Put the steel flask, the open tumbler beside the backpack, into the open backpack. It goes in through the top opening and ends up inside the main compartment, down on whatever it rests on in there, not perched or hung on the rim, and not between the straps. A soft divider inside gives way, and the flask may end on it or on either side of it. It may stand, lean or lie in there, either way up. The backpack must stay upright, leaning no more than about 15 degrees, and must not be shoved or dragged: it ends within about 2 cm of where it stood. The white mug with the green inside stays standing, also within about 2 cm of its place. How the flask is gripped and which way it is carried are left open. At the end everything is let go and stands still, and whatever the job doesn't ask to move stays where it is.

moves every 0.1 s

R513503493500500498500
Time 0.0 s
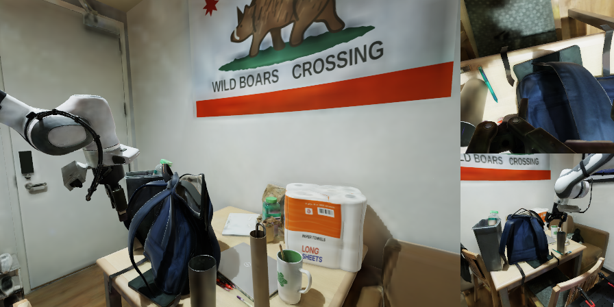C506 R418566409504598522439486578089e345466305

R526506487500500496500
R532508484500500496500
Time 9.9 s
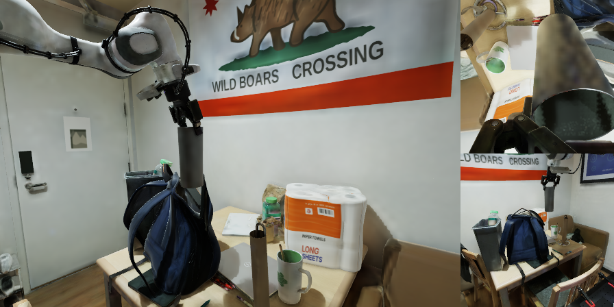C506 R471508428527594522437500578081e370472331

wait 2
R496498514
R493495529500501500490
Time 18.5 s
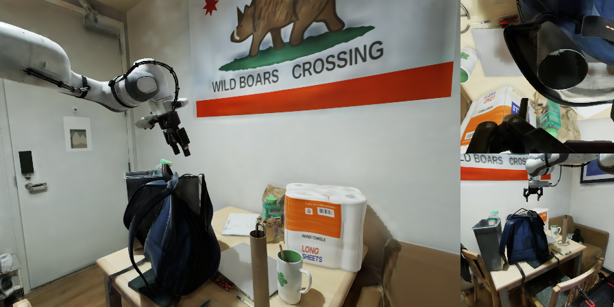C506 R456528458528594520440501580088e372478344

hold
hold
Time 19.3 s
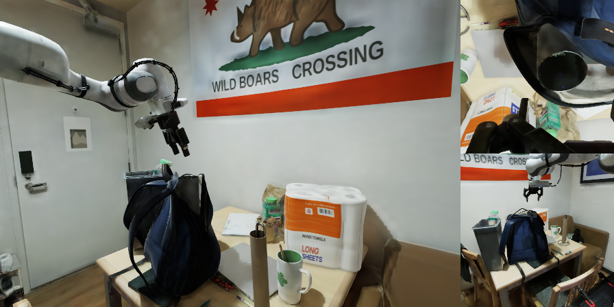C506 R456529457527594520440500580088e372478343

hold
hold
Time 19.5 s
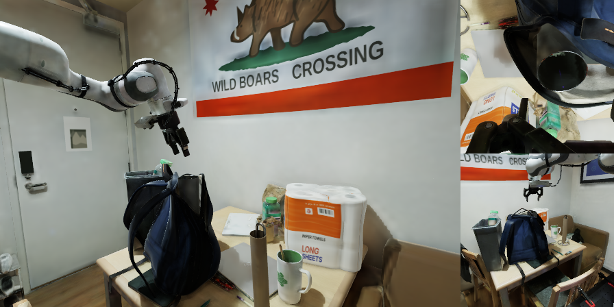C506 R456529457527594520440500580088e372478343

hold
hold
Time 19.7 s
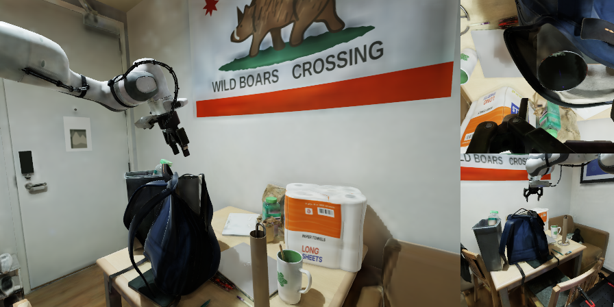C506 R456529457527594520440500580088e372478343

hold
hold
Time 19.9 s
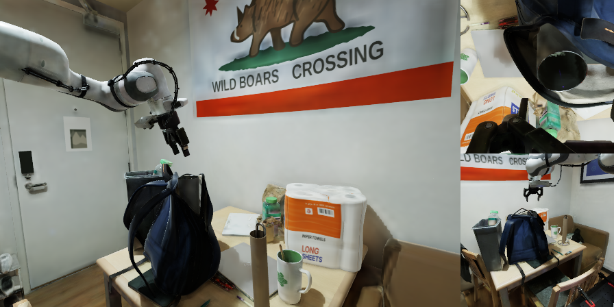C506 R456528457527594520440500580088e372478343

done
